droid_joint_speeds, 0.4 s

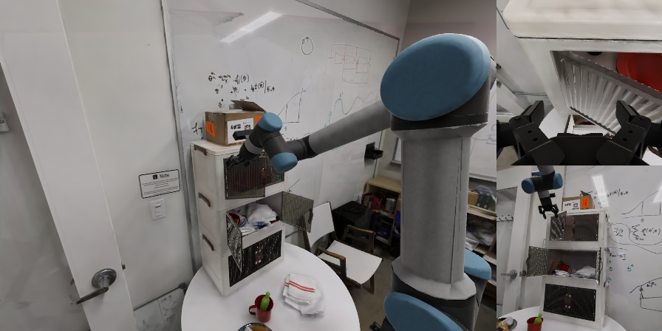R joints -175 -80 109 -163 -89 -1, 650 198 751, 70 8 -71, 12 -99 0, 85. Camera -73 581 1016, 82 -49 -30, -52 -85 -1

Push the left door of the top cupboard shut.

[-0.22, 0.05, -0.07, 0.09, 0.47, -0.48, 0.00]
